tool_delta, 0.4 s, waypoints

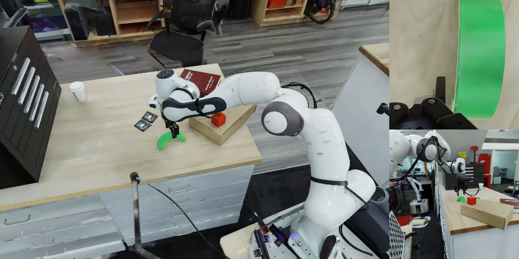R -114 962 831, 0 100 1, 48 1 -88, 70. Camera 1057, 0 75 66, 100 0 0

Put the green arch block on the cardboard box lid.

R498495534500499500501
